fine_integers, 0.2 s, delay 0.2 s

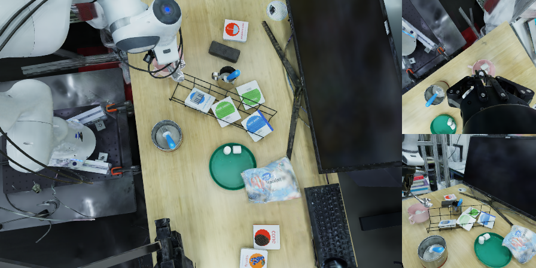R 347 237 226, -21 16 -96, 58 81 1, 17. Camera 431 -224 1226, 3 15 -99, 99 -15 1
34699,23735,22611,-8786,-27511,-1369,1677

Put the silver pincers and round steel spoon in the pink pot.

33544,29454,21936,-8963,-26806,-1520,0
